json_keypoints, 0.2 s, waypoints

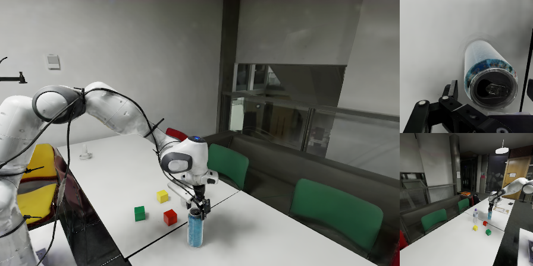R 581 -233 152, 2 1 -100, -1 100 1, 88. Camera 94 -772 751, 64 70 -31, 74 -67 3
{"arm": {"points": [578.8, -234.7, 271.7, 581.8, -287.1, 151.1, 580.8, -179.6, 152.3]}}

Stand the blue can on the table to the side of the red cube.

{"arm": {"points": [577.8, -235.6, 332.3, 578.4, -288.8, 212.0, 577.4, -181.5, 212.5]}}
